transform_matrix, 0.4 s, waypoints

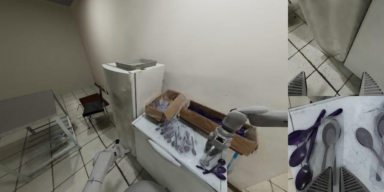R 340 -448 19, -9 10 -99, 82 57 -2, 16. L 445 224 -177, 50 0 -87, 0 -100 0, 119. Base. Camera 58 25 663, 86 -1 -52, 0 -100 1
right matrix: -0.566 0.819 -0.091 0.340 0.814 0.573 0.096 -0.448 0.131 -0.020 -0.991 0.019; gripper: 0.016
left matrix: 0.866 0.000 0.500 0.445 0.002 -1.000 -0.003 0.224 0.500 0.004 -0.866 -0.177; gripper: 0.119
base: 0.000 0.000 0.000

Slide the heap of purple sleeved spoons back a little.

right matrix: -0.572 0.814 -0.097 0.340 0.809 0.580 0.099 -0.447 0.137 -0.022 -0.990 0.040; gripper: 0.018
